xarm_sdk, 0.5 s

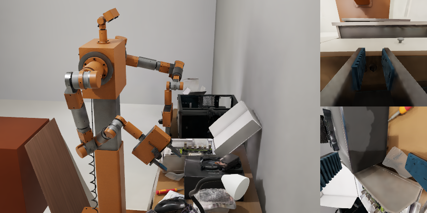R 381 -399 103, 77 -1 -64, -64 1 -77, 88. L 324 102 12, 0 1 -100, 1 100 1, 22. Camera 473 -1775 862, -10 93 -34, 99 10 0
right.set_servo_cartesian([380.9, -399.0, 103.3, -129.7, 0.1, -90.6])
right.set_gripper_position(850)
left.set_servo_cartesian([324.0, 102.1, 12.1, 179.6, 0.0, 179.3])
left.set_gripper_position(211)

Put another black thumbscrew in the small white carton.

right.set_servo_cartesian([381.0, -398.8, 103.3, -129.7, 0.2, -90.5])
left.set_servo_cartesian([339.3, 101.7, 12.1, 179.5, 0.3, 179.9])
left.set_gripper_position(199)
